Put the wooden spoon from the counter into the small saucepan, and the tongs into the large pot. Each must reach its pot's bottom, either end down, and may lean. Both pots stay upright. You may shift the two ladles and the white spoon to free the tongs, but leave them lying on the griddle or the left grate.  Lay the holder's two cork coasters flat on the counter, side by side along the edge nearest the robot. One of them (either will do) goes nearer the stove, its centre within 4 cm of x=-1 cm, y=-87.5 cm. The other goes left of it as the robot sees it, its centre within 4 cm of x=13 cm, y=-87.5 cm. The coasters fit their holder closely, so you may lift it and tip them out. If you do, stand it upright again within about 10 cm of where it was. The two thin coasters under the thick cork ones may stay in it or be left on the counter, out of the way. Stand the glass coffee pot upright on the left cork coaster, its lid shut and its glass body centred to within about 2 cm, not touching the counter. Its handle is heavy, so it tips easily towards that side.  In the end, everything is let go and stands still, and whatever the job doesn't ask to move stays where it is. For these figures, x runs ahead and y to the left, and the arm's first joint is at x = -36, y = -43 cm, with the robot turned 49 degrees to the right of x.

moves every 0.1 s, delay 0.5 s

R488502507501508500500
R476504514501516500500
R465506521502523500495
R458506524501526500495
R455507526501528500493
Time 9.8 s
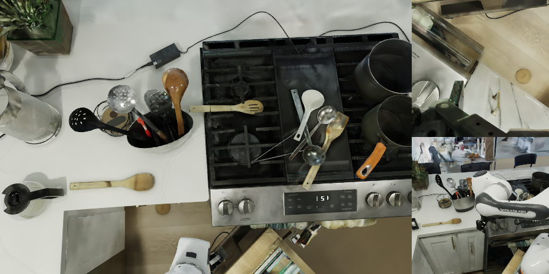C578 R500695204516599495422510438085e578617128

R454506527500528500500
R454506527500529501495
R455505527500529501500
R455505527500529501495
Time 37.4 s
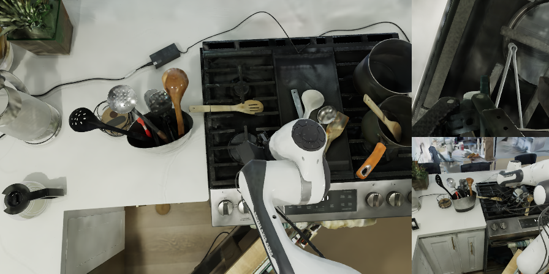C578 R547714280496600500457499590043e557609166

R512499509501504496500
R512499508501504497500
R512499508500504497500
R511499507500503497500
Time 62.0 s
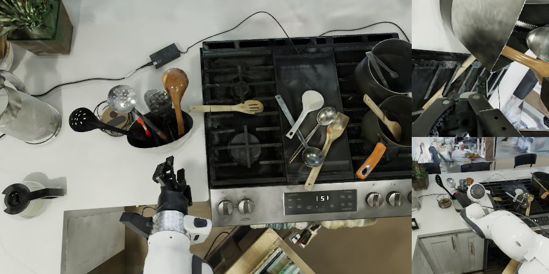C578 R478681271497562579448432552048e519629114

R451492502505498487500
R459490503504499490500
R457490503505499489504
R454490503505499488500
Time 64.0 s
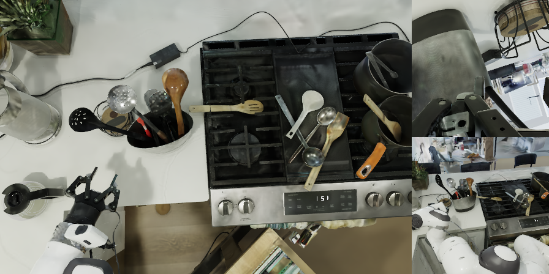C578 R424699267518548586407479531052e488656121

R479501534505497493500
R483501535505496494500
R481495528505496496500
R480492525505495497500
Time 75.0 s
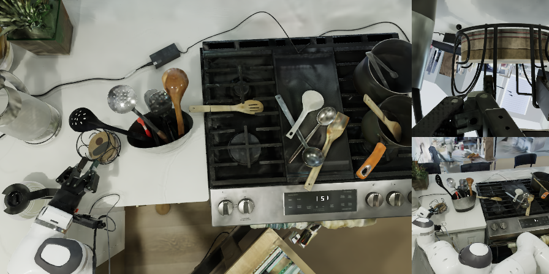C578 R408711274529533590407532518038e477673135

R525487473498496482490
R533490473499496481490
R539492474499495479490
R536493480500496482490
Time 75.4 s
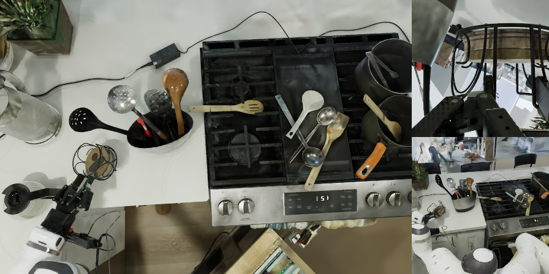C578 R408708262530531590414549512038e480670127

R541495482499495481490
R545497484499494481490
R545498487499493481490
R548500487499493481490
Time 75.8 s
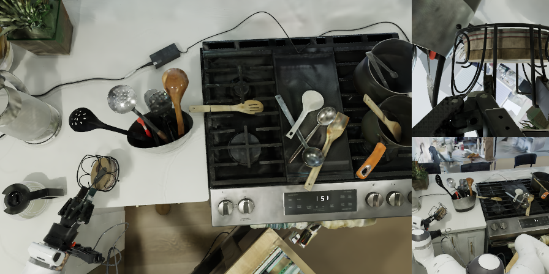C578 R413707253532527591424564507038e484667119

R550502487499492480490
R548502487499492481490
R551504488498492479490
R552505489498492478490
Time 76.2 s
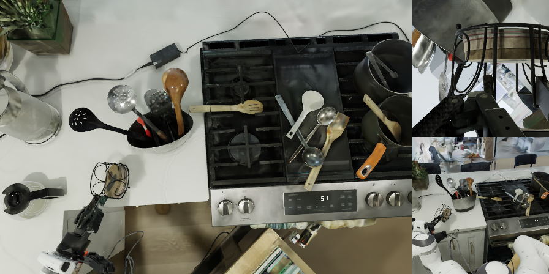C578 R422707249534523591434575506038e489666112

R545504492498493480490
R546506495498493478490
R547507497499494476490
R547509501499495473490
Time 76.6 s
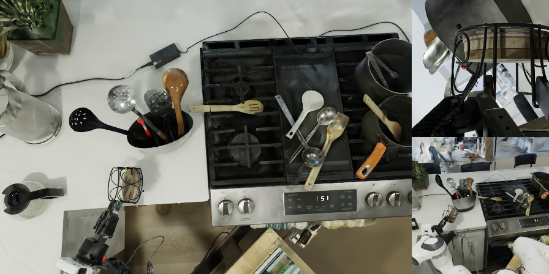C578 R436708245533516593450586502038e497664103

R547510503500496471490
R544511506500497470490
R541512508501497469490
R538512510502496469490e502522489
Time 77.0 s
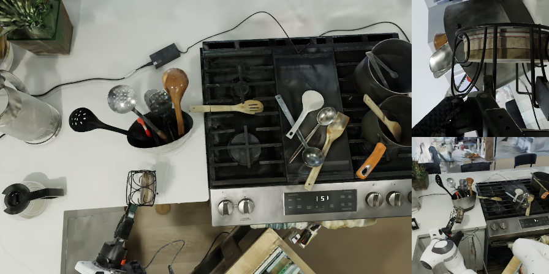C578 R448710243532511594468595500038e503663098

R536511511502496469490
R527508509503496469490
R518505507504497468490
R506503505504497468490
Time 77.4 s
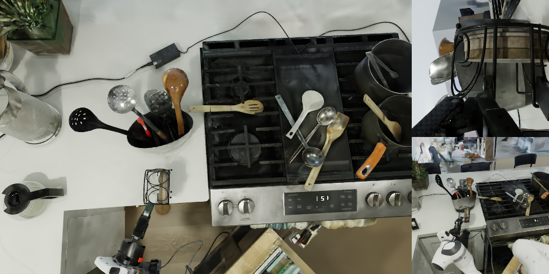C578 R461713245533504594493600498038e505664095

R499502505503497468490
R495500504504498468490
R493499503504498469490
R491500502505499469490
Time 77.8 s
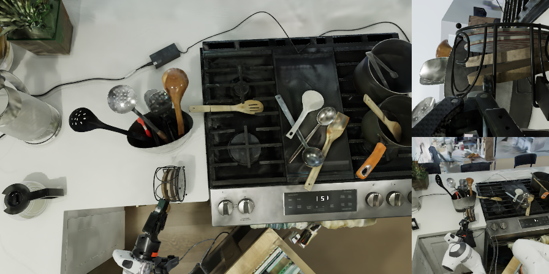C578 R469717247532495595521598498038e504668094

R490502502505499469490
R490503502505499469490
R489503502505499469490
R490503502505499469490
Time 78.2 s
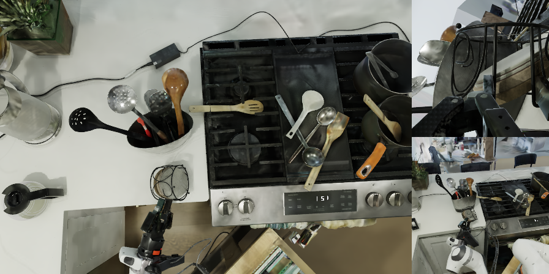C578 R468719247527486595547588500038e503673094

R491504501504499470490
R495502501504499477490
R498502501504498478490
R501503501504498476490
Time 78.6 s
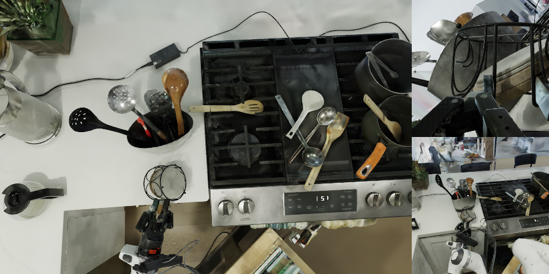C578 R464720247521478595570571501038e501677094

R503503501504499480490
R505504501504499479490
R506504501504499477490
R507502501503499480490
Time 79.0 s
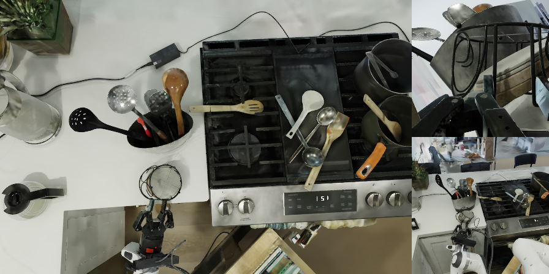C578 R462722247516473595584555502038e500681094

R507500501503499486490
R507498501503499492490
R507497501502499494490
R507498500502499496490e501497500
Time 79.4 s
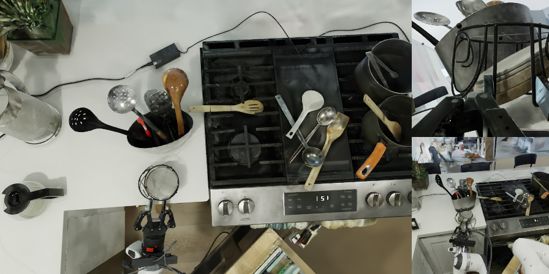C578 R461725247508469595593536504038e500684094

R507498500502499496490
R507499500
R505501499
R504501499
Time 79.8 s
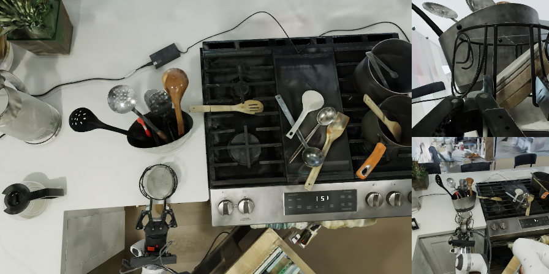C578 R461725248506467594596527504038e500685094

R502501499
hold
hold
hold
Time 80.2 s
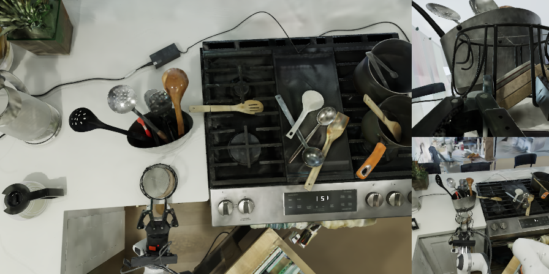C578 R462724248504465593597523505038e500686094

hold
hold
hold
hold
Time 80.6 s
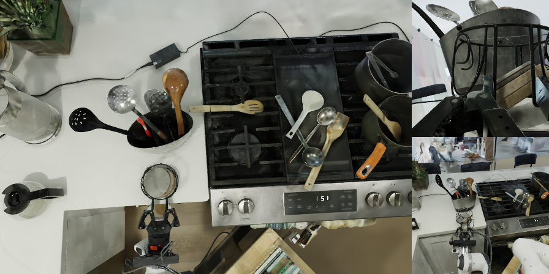C578 R462724248503464593597523505038e500685094

hold
hold
hold
hold
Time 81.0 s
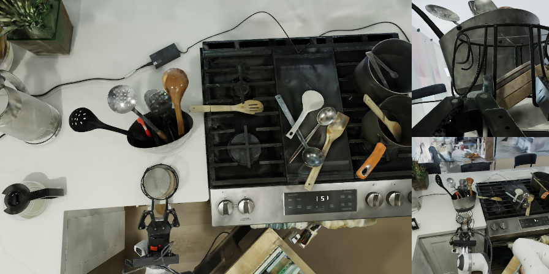C578 R463724248504465593597524505038e500685094

R503500500
R506500501500500498490
R507501501
R509501500
R510501500499499498490
R509502499
R506503498e503496498
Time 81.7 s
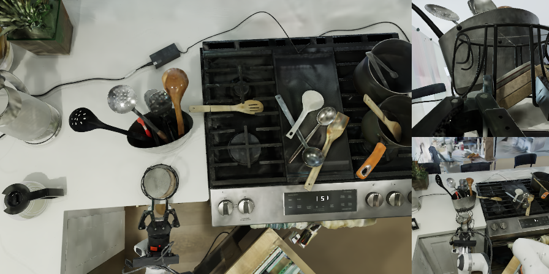C578 R463724248504465593597524505038e500684094

R503504497e503497498
R501504497
R500503498
R500503498
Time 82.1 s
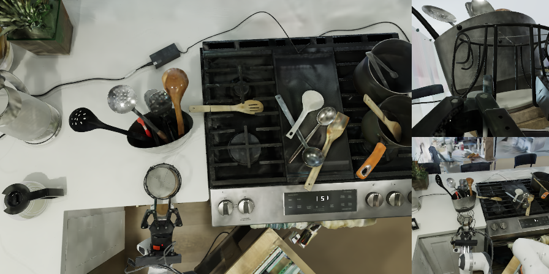C578 R466724248503464593598522505038e500684094

R500503498
R500503498
R500503498
R500503499
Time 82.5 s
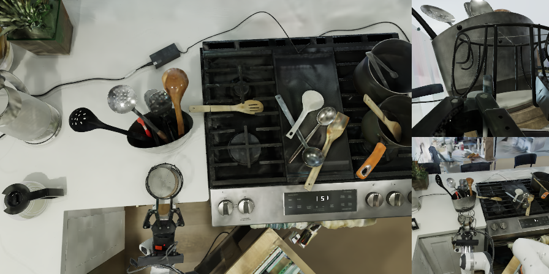C578 R466724248503464593598521505038e501684094

R500503500
R500503501
R500503501
R500503501
R501480501499500507490
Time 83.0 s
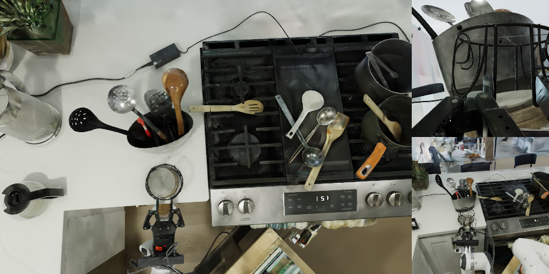C578 R466724247502464593598521506038e501683093

R502457501499501514490
R499453500499501521490
R498459497499501525490
R497475496498502527490
R496485495499502528490
R493488495500503529490
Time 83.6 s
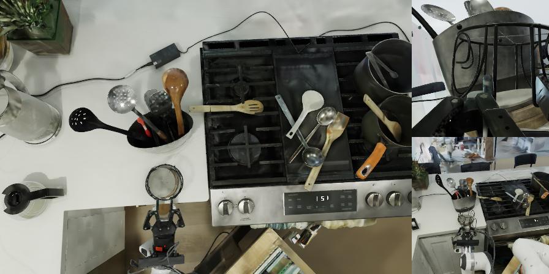C578 R466721248503466594596526506038e502681093

R490487495501503529490
R488485495501503529490
R488484496501503529490
R489484496501504529490
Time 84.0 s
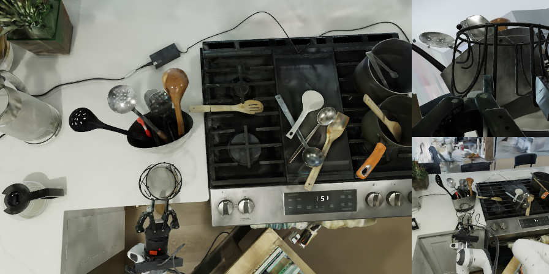C578 R465713247510471595587549506038e504675092

R490484495501504529490
R490485496501505528490
R489486496501505528490
R488487497501505528490
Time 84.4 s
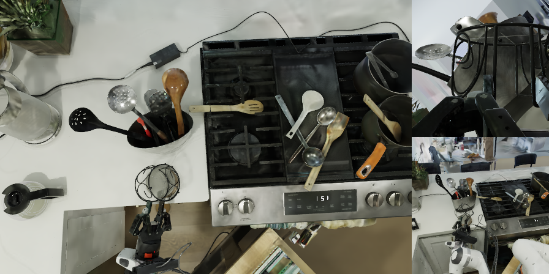C578 R461711246517478596570571504038e504671093

R488487498501505528490
R487488500500505528490
R487489502500505528490
R486490504500505528490
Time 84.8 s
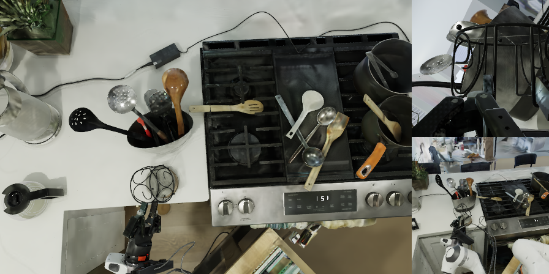C578 R457709245523485596547588502038e505667094

R485491506499505528490
R481492509499505528490
R476492511499505528490e485499514
R472493514500504528490e482502516
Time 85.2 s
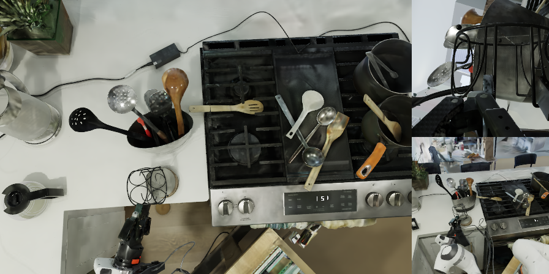C578 R453707243526494596521598501038e504664096

R469493516500504528490
R467494518500504528490
R466495520500504528490
R465495522500504527490
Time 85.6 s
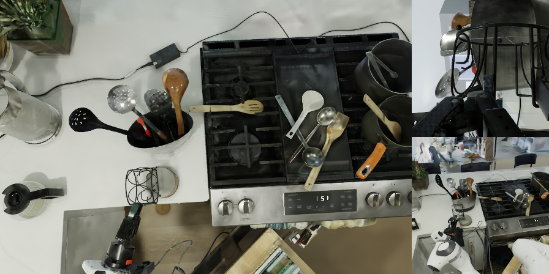C578 R448706244529503596493600499038e503662098

R464496523500504527490
R463496524500504527490
R462497523499504527490
R462499523499503527490
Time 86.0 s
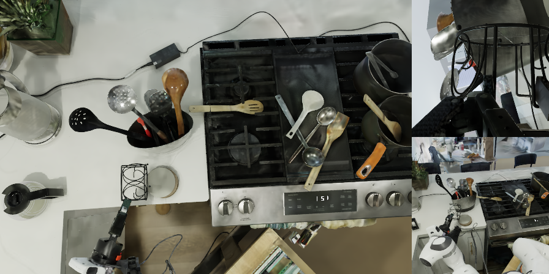C578 R439705248528512595464593499038e499661103

R462501523499503527490
R464503523499503527490
R466504523499503526490
R468505523499503526490
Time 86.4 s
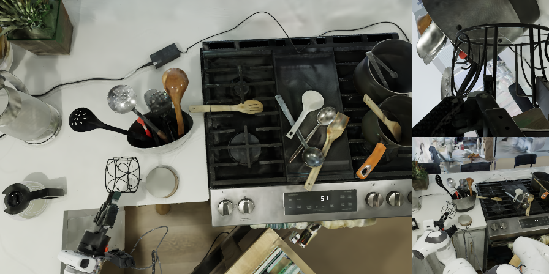C578 R430704254526520594440580499038e493661109

R469505524499503526490
R469507529499504526490
R467509534500504526490
R470513541500504523490
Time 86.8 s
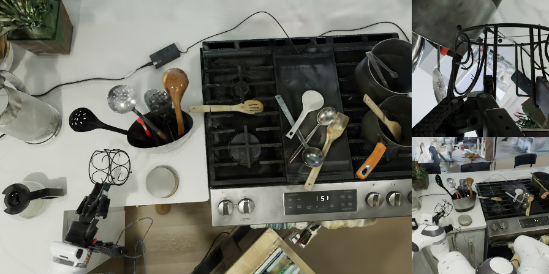C578 R421704260520528594420559500038e489662115

R474516546501505519490
R478518550502505517490e475534542
R482515538502504511490e480532533
R484517538503504511490
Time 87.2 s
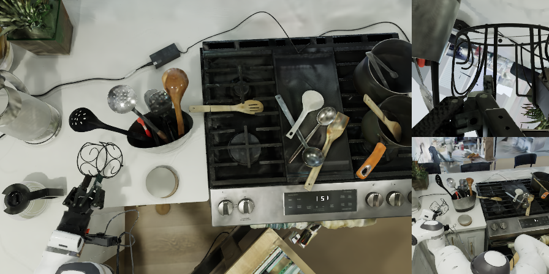C578 R413705267514534593406535502038e485663123

R486518535503504511490
R487519535503503511490
R488518534502503509490
R490514526502502506490
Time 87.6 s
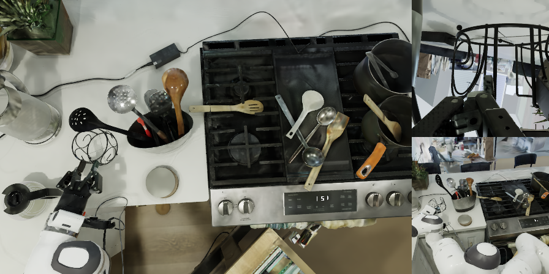C578 R409709279511537592401515506038e480666132

R491513521501501503490
R491513517
R492514514
R493513514
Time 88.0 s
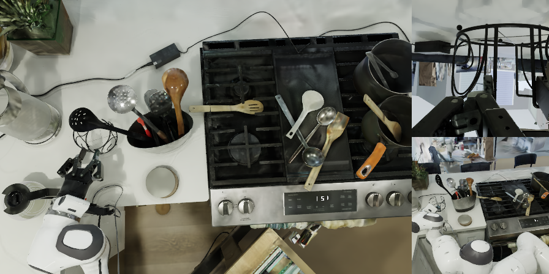C578 R407712287511537592401505510038e476671139

R494513513
R494512513
R494512513
R494512513
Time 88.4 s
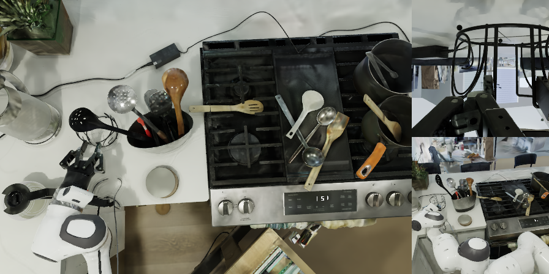C578 R406715293511536593401500511038e475674144

R494510511500500500526
R494509508500500500526
R494507506500500500526
R494507505500500500519
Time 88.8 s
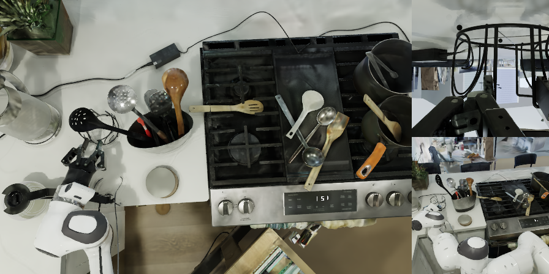C578 R406717295511536593401500511038e474676146

R495507505500500499511
R496507505
R497507505
R498505504
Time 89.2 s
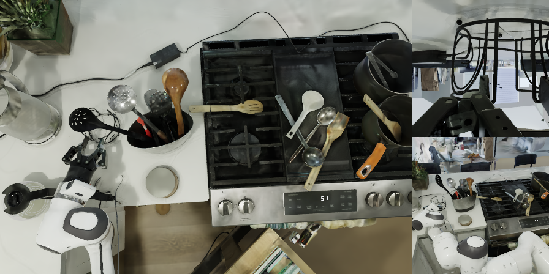C578 R406718297510536593401500511053e474677148

R499502502
hold
R501497498
R502496498
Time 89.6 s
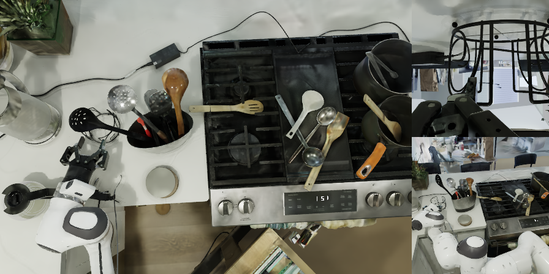C578 R405719297510536593401499511064e474678148

R502497498
R503498498
R502499498
R502499498
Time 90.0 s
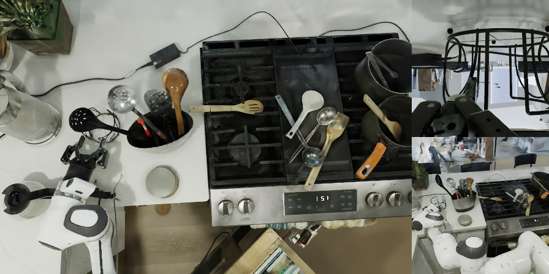C578 R404721298510536593401500511064e473680150

R502500498
R502500498
R502500498
R502500498
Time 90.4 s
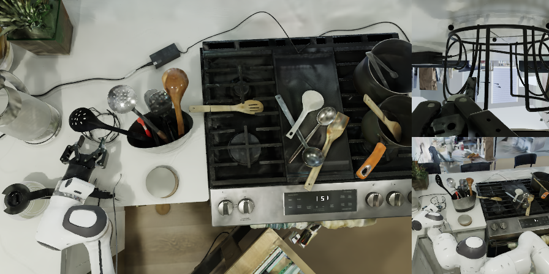C578 R405720298511535593401501511064e473680150

R502500498
R502500498
R502500499
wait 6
R498495486
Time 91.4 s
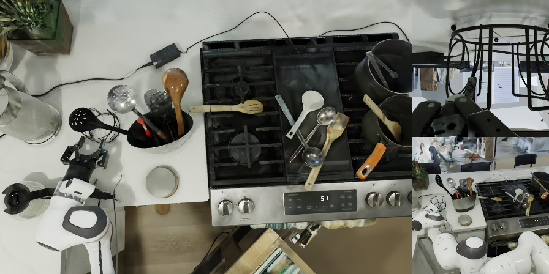C578 R405720298511536593401501512064e473679149

R498490472
R498485459
R500487466
R510489465494499501494
R519491467488498501494
R522492472486498502500
R525493469483496503495
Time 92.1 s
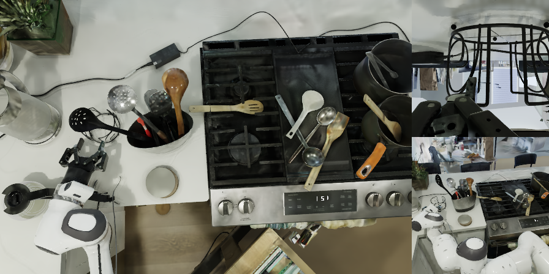C578 R404719294510536593401500511064e474678146

R526495464481495504495
R524498465481494504500
R525499462480494504494
R527498461479494504494
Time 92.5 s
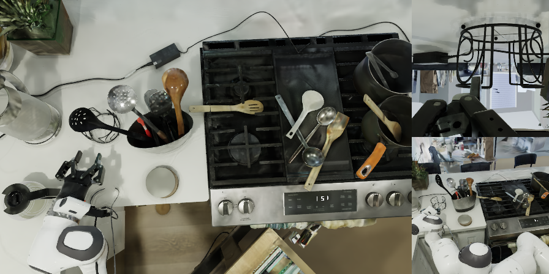C578 R407715282510541590401501510058e478670136

R524497466481494504494
R529496468480494505494
R533497469479494505495e549442508
R530497475482495504500e545451509
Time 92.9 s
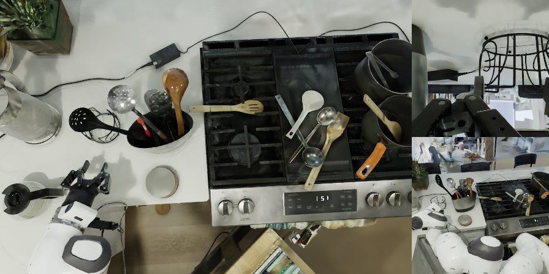C578 R414713273507556583400502507053e485654132

R534498478482496504493
R538499480483496504493
R534499484486497503495
R537499488488497503493
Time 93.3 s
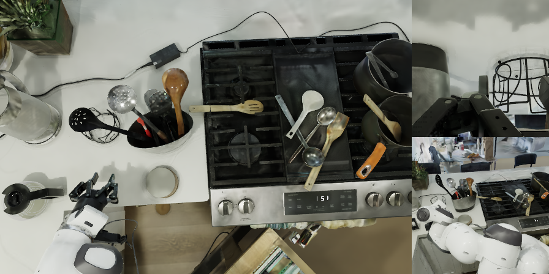C578 R423712263502570571400501502042e496638131

R539499492490498503493
R535498496492499502495
R537498500494499502493
R539497504494499502493
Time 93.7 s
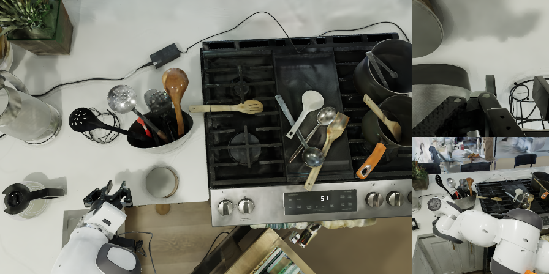C578 R434711258498581559400499498035e509626134

R540495506495499502495
R541494510496499503492
R542494512496500503492
R544493514497500503495
